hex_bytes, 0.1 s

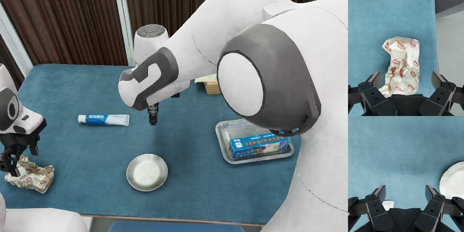R -82 699 589, -6 100 5, 8 6 -100, 68. L -467 733 420, -5 97 -25, -19 -25 -95, 85. Camera 819, -1 77 64, 100 2 0

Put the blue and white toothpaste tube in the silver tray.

68E79B8188147F9817336800800800800800800000
